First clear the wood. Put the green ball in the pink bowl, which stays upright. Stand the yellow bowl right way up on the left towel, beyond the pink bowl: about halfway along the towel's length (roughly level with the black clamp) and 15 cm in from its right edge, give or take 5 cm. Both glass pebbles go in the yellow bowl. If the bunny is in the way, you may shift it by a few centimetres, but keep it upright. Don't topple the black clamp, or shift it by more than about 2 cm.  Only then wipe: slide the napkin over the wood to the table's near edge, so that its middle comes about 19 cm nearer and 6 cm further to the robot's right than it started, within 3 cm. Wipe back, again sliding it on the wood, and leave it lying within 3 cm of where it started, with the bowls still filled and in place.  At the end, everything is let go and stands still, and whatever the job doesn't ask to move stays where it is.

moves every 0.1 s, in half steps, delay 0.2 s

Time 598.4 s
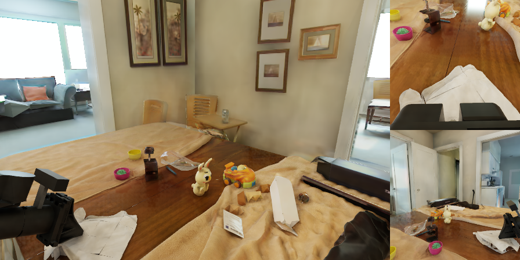C517 R431605366547547574585500447000

R498510492495500503500
R498510492
R499510494
R497510495
R495510497
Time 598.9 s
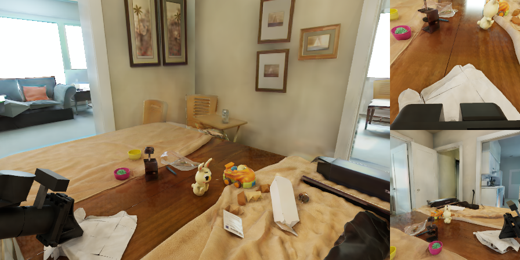C517 R432605365548548574584500446000

R495510497
R495508497
R495508497
R495508497
R495508497
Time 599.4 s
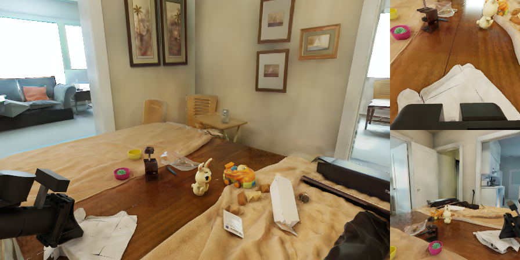C517 R432605365548548573584500445000

R497508496
R498506498
R498506498
R500506498
R498506498
R498506498
R500506498
R498506498
R498506498
R500506498
R498506498
R503504505
R508502511500500498500
R511502516
R514500520
R515498524504502499500
R517494525505502497500
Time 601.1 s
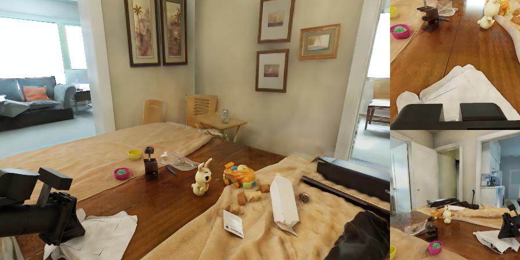C517 R433605367547549573584499446000

R519496525507502496500
R520494527507502496500
R522494530508502498500
R523494532506502499500
R523494534506502499500
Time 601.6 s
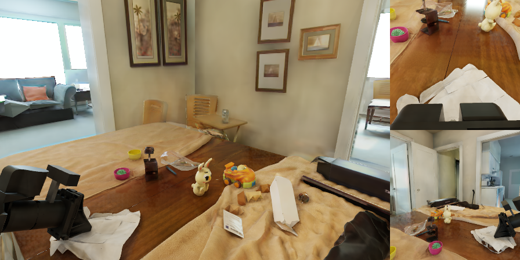C517 R435605370548549573584499446000

R523494534505500497500
R524496538506500499500
R526498540502500502500
R527502544499500504500
R527502546497500505500
